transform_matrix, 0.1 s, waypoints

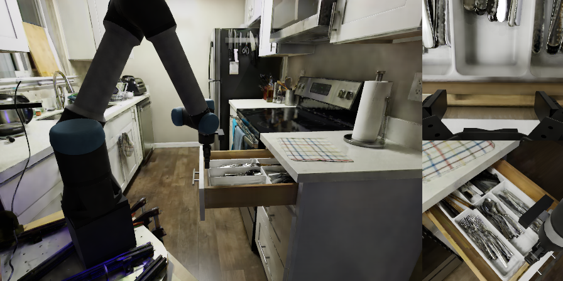R 502 45 -66, -1 0 -100, -69 -72 0, 85. Camera -123 -589 373, 68 65 -34, 69 -72 -1
matrix: 0.721 -0.693 -0.008 0.502 -0.693 -0.721 0.002 0.045 -0.007 0.004 -1.000 -0.066; gripper: 0.085

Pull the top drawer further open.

matrix: 0.719 -0.695 -0.008 0.496 -0.695 -0.719 0.003 0.050 -0.008 0.004 -1.000 -0.067
